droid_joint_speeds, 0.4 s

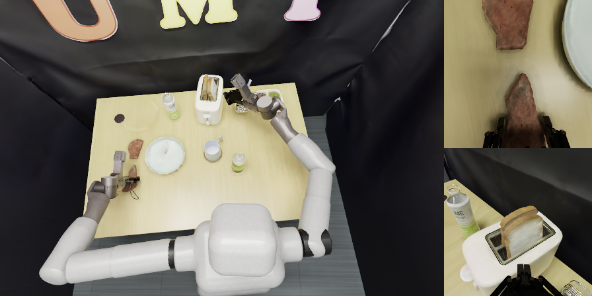R joints 71 25 -70 -61 59 28 16, 688 -22 220, 62 63 -47, 72 -70 0, 0. L joints -30 96 61 -103 -90 37 2, 359 485 24, 37 -5 -93, -12 -99 0, 53. Camera 29 38 1234, 35 -2 -94, -8 -100 -1

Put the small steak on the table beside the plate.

[0.00, 0.00, 0.00, 0.00, 0.00, 0.00, 0.00, 1.00, 0.00, -0.01, 0.00, 0.01, 0.01, -0.01, -0.01, 0.07]
